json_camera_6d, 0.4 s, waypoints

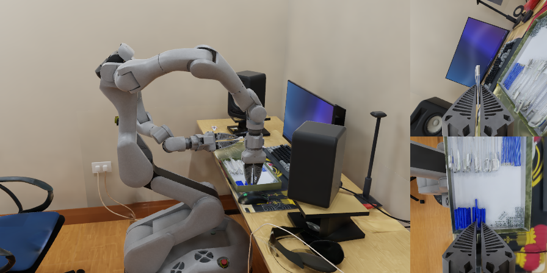R 205 213 1731, -1 94 34, 99 -4 14, 11. L 155 15 1968, 96 -8 28, 11 99 -9, 8. Camera 823, 0 -94 -34
{"right": {"position": [0.205, 0.213, 1.731], "rotation": [-0.141, -0.334, 0.932, 0.990, -0.037, 0.136], "gripper": 0.011}, "left": {"position": [0.155, 0.015, 1.968], "rotation": [0.273, -0.117, -0.955, 0.105, 0.990, -0.091], "gripper": 0.008}}

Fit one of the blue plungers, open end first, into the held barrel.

{"right": {"position": [0.207, 0.216, 1.734], "rotation": [-0.142, -0.334, 0.932, 0.990, -0.044, 0.135], "gripper": 0.011}, "left": {"position": [0.156, 0.015, 1.968], "rotation": [0.275, -0.118, -0.954, 0.104, 0.990, -0.092], "gripper": 0.000}}
